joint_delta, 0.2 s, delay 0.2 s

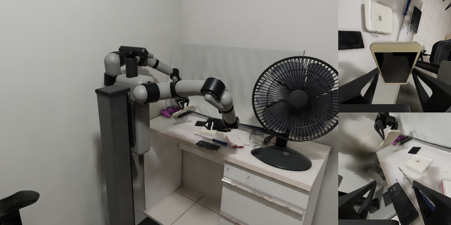R joints 3 108 -25 -120 75 -20 -54, 365 -247 131, 28 89 -37, 86 -40 -30, 89. L joints -91 12 -104 -55 74 30 -62, 462 30 148, -25 -45 -86, -87 -28 40, 78. Camera -835 -954 715, 71 61 -34, 65 -76 0

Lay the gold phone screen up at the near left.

R517488551519418528478501 L493484477498471519527490
